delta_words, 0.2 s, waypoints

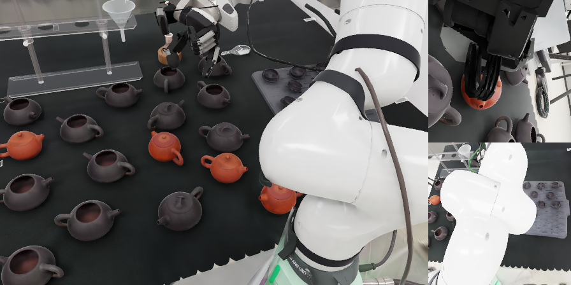R -45 571 855, -28 61 -75, 95 4 -32, 66, tips -12 -85 261, -13 10 267, -38 -48 187, -55 -49 184, -73 -50 175. Camera 724, 2 70 71, 100 -4 0

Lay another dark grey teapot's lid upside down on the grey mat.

R left 6 down 9 away 2 tipnear 4 cw 1 tipright 2 open 6t500501500
